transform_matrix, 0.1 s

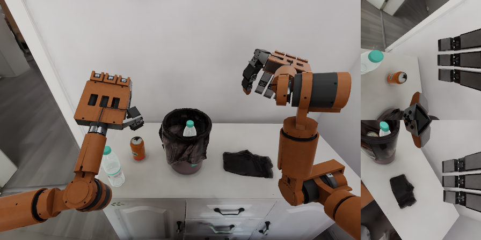R 610 -365 381, 6 37 -93, -2 93 37, 63, tips -134 -47 135, -162 -118 133, -143 -149 130, -118 -174 117. L 590 109 327, 31 6 -95, 73 62 28, 58, tips -134 57 131, -152 124 130, -127 150 127, -100 172 117. Base. Head -8 38. Camera 81 -9 695, 78 -11 -62, -14 -99 1
right matrix: -0.998 -0.024 0.060 0.610 0.000 0.928 0.373 -0.365 -0.064 0.372 -0.926 0.381; gripper: 0.063; thumb: -0.134 -0.047 0.135; index: -0.162 -0.118 0.133; middle: -0.143 -0.149 0.130; ring: -0.118 -0.174 0.117
left matrix: -0.605 0.735 0.307 0.590 0.783 0.620 0.059 0.109 -0.146 0.276 -0.950 0.327; gripper: 0.058; thumb: -0.134 0.057 0.131; index: -0.152 0.124 0.130; middle: -0.127 0.150 0.127; ring: -0.100 0.172 0.117
base: 0.000 0.000 0.000
head: -0.139 0.664

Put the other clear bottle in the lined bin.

right matrix: -0.998 -0.022 0.060 0.610 0.002 0.928 0.371 -0.365 -0.064 0.371 -0.926 0.381; index: -0.163 -0.118 0.133; middle: -0.143 -0.150 0.129; ring: -0.118 -0.175 0.117
left matrix: -0.697 0.692 0.190 0.571 0.716 0.685 0.133 0.157 -0.038 0.229 -0.973 0.299; index: -0.152 0.123 0.130; middle: -0.128 0.151 0.127; ring: -0.100 0.173 0.117
head: -0.138 0.662
